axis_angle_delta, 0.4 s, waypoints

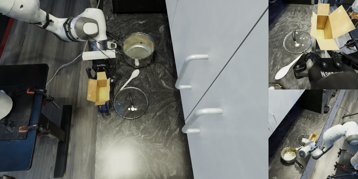R 557 28 55, 2 -71 -70, -100 -3 -1, 62. Camera 675 -422 880, 3 45 -89, 100 -7 0

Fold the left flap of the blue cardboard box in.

position: -0.6 3.4 3.8; rotation: 0.40 0.70 -0.59 0.8
